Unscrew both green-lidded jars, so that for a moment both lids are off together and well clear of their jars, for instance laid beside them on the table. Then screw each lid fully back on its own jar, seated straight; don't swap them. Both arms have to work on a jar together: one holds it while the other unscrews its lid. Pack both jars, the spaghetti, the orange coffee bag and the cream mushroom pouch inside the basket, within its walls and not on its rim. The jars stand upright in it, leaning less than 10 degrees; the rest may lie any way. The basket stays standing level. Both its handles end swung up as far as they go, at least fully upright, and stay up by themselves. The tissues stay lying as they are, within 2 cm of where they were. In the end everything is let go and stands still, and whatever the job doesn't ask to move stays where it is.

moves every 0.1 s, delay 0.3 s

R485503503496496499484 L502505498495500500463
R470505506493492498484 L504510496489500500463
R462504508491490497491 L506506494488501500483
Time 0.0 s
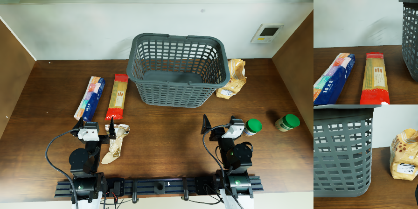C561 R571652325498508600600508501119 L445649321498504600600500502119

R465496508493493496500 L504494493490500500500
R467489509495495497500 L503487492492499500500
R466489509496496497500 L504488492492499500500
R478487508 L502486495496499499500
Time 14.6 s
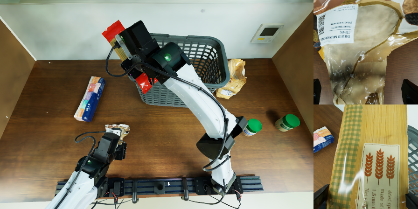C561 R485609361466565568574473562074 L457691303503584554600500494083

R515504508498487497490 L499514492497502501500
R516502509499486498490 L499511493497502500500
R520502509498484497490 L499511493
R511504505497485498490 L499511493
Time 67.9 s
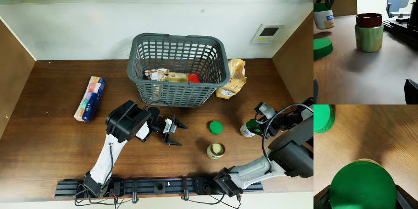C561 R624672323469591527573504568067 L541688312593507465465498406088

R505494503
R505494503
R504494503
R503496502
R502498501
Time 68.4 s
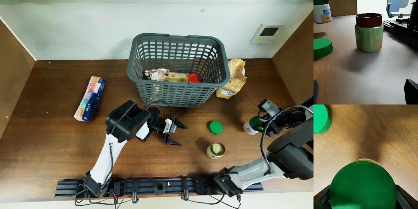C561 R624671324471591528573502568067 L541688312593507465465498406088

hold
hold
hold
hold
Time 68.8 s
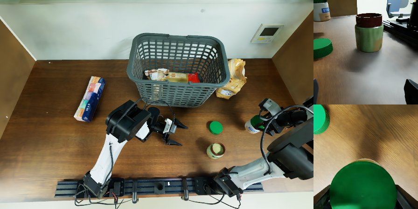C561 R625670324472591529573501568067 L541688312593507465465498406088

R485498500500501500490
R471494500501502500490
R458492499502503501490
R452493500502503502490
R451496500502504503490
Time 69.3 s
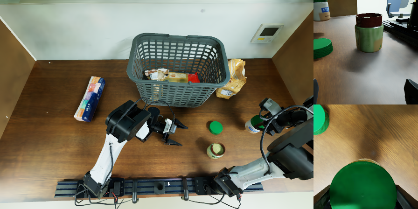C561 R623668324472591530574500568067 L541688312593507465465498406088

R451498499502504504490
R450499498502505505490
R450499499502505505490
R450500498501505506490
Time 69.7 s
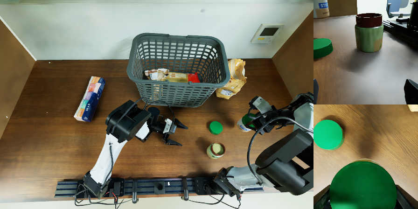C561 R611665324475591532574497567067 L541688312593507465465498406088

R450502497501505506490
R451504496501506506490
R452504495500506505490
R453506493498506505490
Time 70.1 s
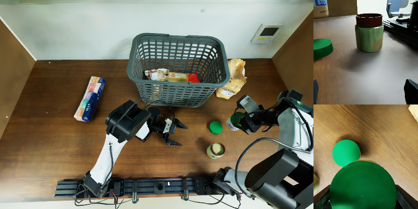C561 R596662324476590536576494565067 L541688312593507465465498406088

R455508491497507504490
R458510490496508503490
R460512486495508502490
R461513484494509501490
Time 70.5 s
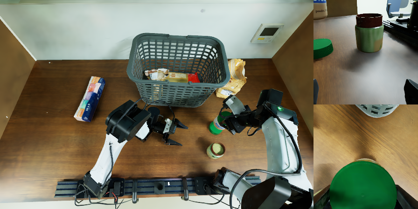C561 R580660324474588540577494563067 L541688312593507465465498406088

R464514483493509501490
R468519481492510500490
R471524479492510499490
R475527478492510498490
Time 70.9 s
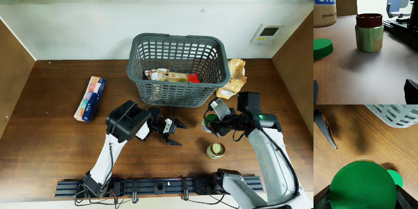C561 R565660320473588539578496562067 L541688312593507465465498406088

R484531482494509498490
R493533488496509498490
R498533490496507497490
R501525492497505497490
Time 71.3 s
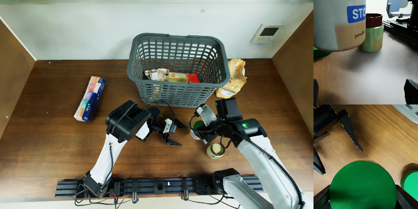C561 R553665314474590534580500560067 L541688312593507465465498406088

R502522493498503498490
R502521495499502498490
R501521494
R501520494498500497490
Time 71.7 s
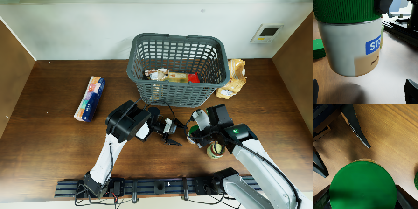C561 R551672311476591533583502555067 L541688312593507465465498406088

R501519494
R502519494
R502519495
R503518495
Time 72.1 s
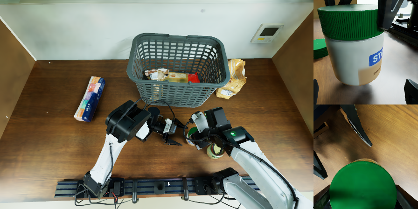C561 R550675310476591533584502555067 L541688312593507465465498406088

R503515496
R503514496
R503512496
R503511496
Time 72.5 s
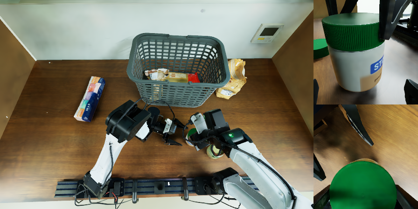C561 R550678310477591533584502554067 L541688312593507465465498406088

R503511496
R503511496
R502509497
R501506498
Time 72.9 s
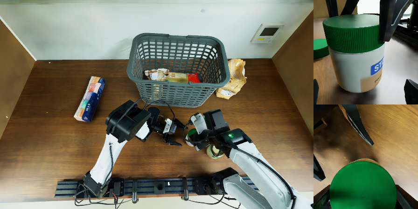C561 R550678310477591533584501554067 L541688312593507465465498406088

R501504499
hold
hold
hold
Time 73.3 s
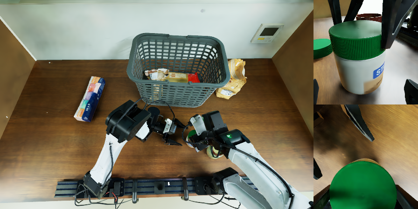C561 R551680309478592532584500555067 L541688312593507465465498406088

hold
L512500495500503500500
L522501492499505499500
L526501491499506499500
L519507487497505501500
L515515487495504503500
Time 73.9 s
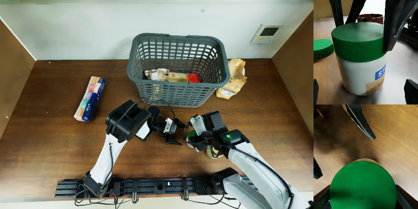C561 R551681309479592532584500555067 L544686313593506464464501407088

L513519488495503503500
L514518488495504503500
L512518488495504503500
L510517489495503503500
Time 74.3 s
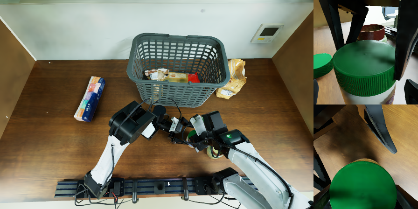C561 R551681309479592532584500555067 L550683312591505460459503409088

L510517489495503503500
L511517489496503503500
L511516490496503502500
L509516491497502502500
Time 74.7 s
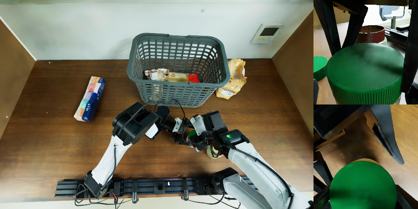C561 R551681309479592532584500555067 L553684310590504457457502410088

L506516492496501503500
L504515493497501503500
L503515494497501503500
L503515494497500503500
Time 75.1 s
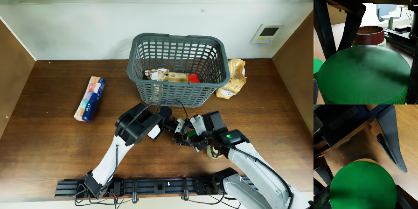C561 R551681309479592533584499554067 L555684309589504455455502411089

L503514494497500502500
L502513494497500502500
L500510496497501502500
L500504498
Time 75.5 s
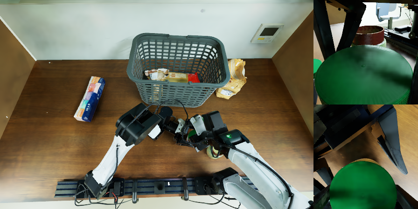C561 R551681309479592533584499554067 L556685309589504455455501411089

hold
hold
L499501498
hold
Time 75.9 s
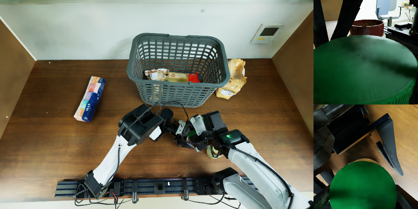C561 R551681309479592533584499554067 L556688308589504455455499411089

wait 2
L499500499500500500460
L499500499500500500460
L500500500500500500478
L500500500501499500484
L500500500501499500484
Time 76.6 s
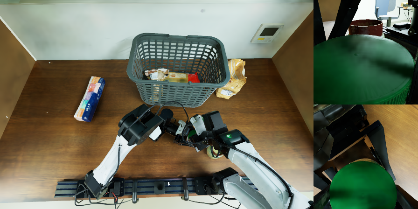C561 R551681309480592533584499554067 L556688307589504454454498411065

L500500500501499500484
R499500499500491501490
R499500499500483501490
R497500498500475501490
R495499498500469500490
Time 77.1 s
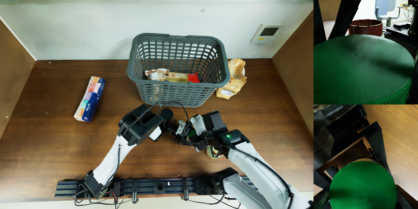C561 R551681309479592533584499554067 L556688307589504454454498411063

R494498500501466500490
R494497500502464500490
R495497500503464500490
R495497500503464500490
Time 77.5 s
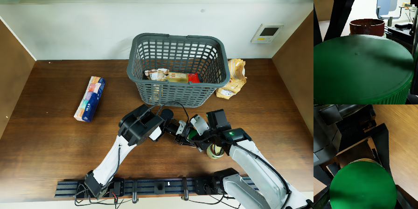C561 R552681309473592528574501567067 L556688308589505455455497411063

R495498500503464501490
R494498500503464501490
R494498500503464501490
R494498500503464501490
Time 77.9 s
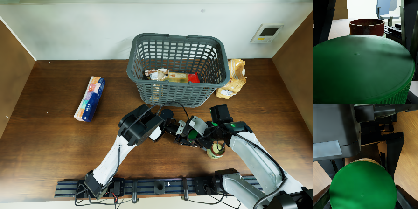C561 R552681309465592517549502587067 L556688308589505455455498411063

R495498500503465502490
R495499500502465502490
R495499500502466503490
R495499500502467503490
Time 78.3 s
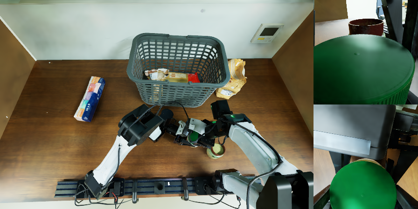C561 R552681309462592505519502598067 L556688307589505455455499411063

R495499500503467503490
R495499500502467503490
R495499501502467503490
R495499501502467503490
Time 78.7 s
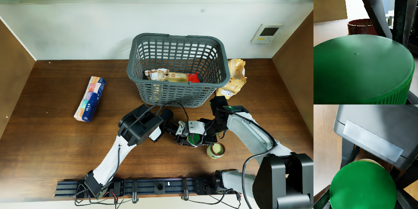C561 R552681309462592493489503599067 L556688307589505455454499411063

R496499501503476502490
R496498501503484502490
R496493500502490502490
R496487501501493501490
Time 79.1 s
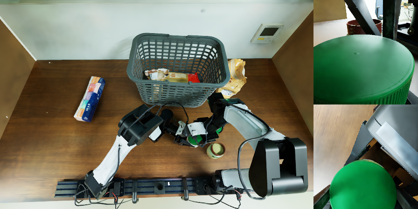C561 R552681309464592483465503594067 L556688307589505454454499411063

R496479502501494501490 L501500502
R496474503502496501490 L501500503
R496476505503496501490 L502500504
R496479505504496501490 L502500503
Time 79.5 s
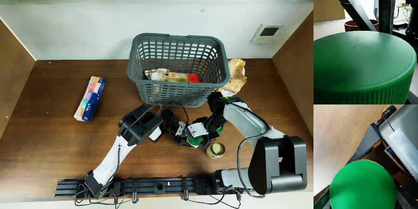C561 R551679308464591480458503591067 L556688306588505453453498412063

R497484506505497501490 L502500503
R499486511507497501490 L501500503
R507488516508501500490 L501500503
R515489520507504500490 L501500502
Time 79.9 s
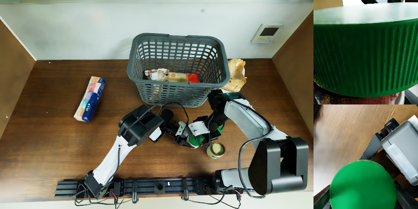C561 R551674306464590476457507590067 L556688306588505453453498412063

R527488526507509499490 L501500502
R535488530507512498490 L501500502
R527491525505508498490
R526493522504508498490
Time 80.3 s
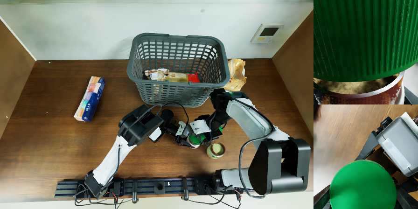C561 R554672309461590480463505593067 L556688306588505453453498412063

R526493522504508498490
R528493523504509498490
R520494518504504497490
R517494515503503497490
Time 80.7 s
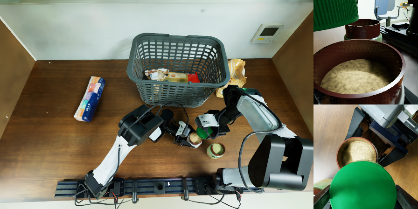C561 R562671315459590487476503597067 L556688307589505454454498411063

R517494515503503497490
R519494516503504497490
R517494514503503497490
R516494513503503497490
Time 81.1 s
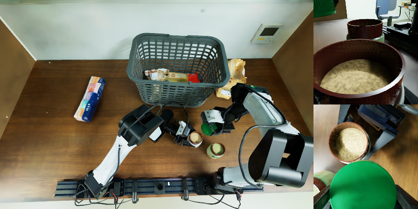C561 R567670318458590490484503599067 L556688307589505455455498411063

R515495513503502497490
R515495513503502497490
R514495512503503497490
R512495511503502497490
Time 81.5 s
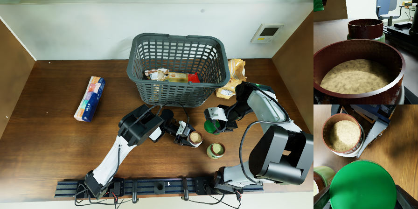C561 R570670320457590492488503599067 L556688307589505455455498411063

R510495509503501497490
R508495509503500497490
R508495508503500497490
R508495508503500497490
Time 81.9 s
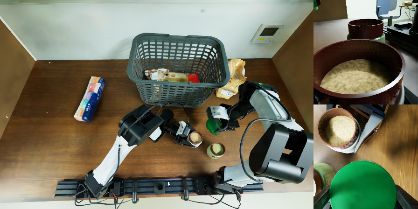C561 R572670321457590493491503600067 L556688307589505455455498411063

R508495508503500497490
R506497506502500497490
R505499503
R504500501
R503501501
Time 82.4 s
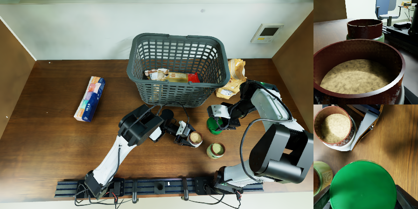C561 R573668323458591496491501600067 L556688307589505454454498411063

R502501500
hold
hold
hold
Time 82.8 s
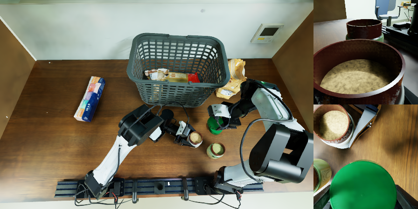C561 R573669323459591496491501600067 L556688307589505454454498411063

hold
R489502490502495502490
R479505480504490503490
R477505476504490503490
R471503473506488504490
R469504474506488505490
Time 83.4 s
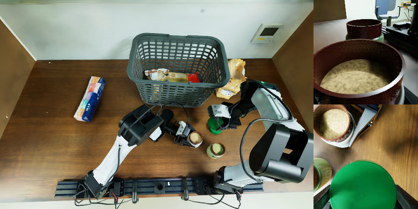C561 R573670322460591495489500599067 L556688307589505454454498411063

R469505473505488506490
R477503481504491505490
R480502483503492505490
R481503485503493505490
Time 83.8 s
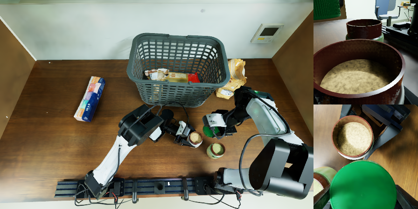C561 R567671315459591495479496598067 L556688307589505454454498411063

R480503484503493505490
R482503485503494504490
R484502486502494504490
R485502487502495504490
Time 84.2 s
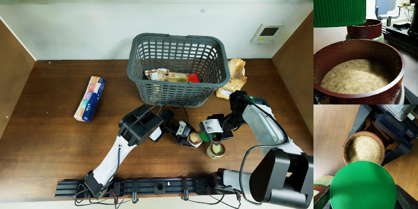C561 R562672311458590494473493596067 L556688307589505454454498411063

R486503487502495504490
R486503487502495504490
R486502488501495504490
R488502490501496504490
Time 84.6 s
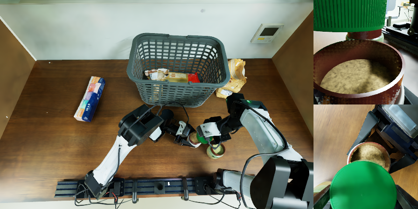C561 R559672308457590495468490594067 L556688307589505454454498411063

R490502492501497503490
R492502492501498503490
R492502493500498503490
R493502493500498503490
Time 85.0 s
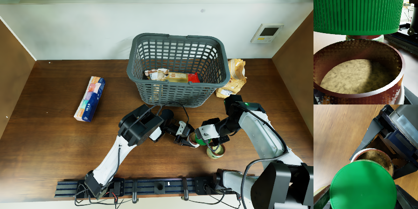C561 R558672307457590494466489594067 L556688307589505454454498411063

R493502493500498503490
R494501494
R496500497
R498500499
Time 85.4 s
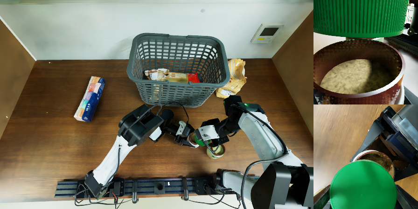C561 R557673306456589494465489593067 L556688307589505454454498411063

hold
hold
hold
hold
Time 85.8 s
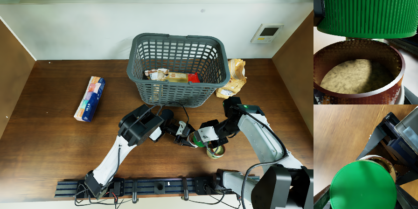C561 R556673305454589494465488593067 L556688307589505454454498411063

R496503504500498499490
R492505509500495499490
R493507508499494499490
R497508506499495499490
R499505507498496497490
R499504507497496496490
